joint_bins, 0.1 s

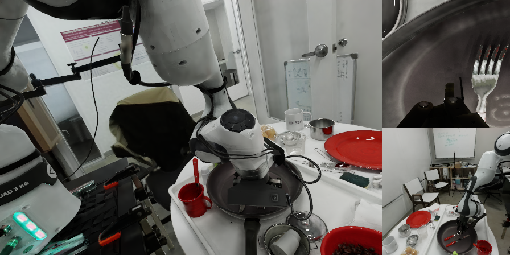R joints -36 64 24 -116 30 186 -101, 530 -81 31, 24 23 -94, -70 71 0, 44. Camera 244 -473 498, 30 89 -35, 87 -40 -28

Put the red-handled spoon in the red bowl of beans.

127 125 128 125 128 128 128 135
